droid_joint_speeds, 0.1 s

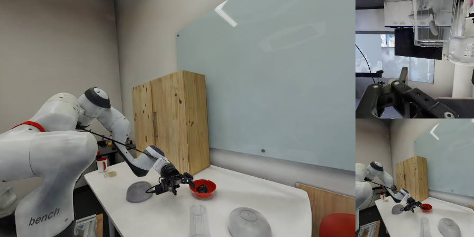R joints 87 58 -50 -121 -24 107 137, 436 40 178, 4 -99 -12, 100 4 -1, 87. Camera 156 -485 511, 45 89 -5, 89 -45 -6

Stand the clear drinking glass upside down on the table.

[0.02, 0.02, -0.02, 0.00, 0.02, 0.01, -0.02, 0.00]
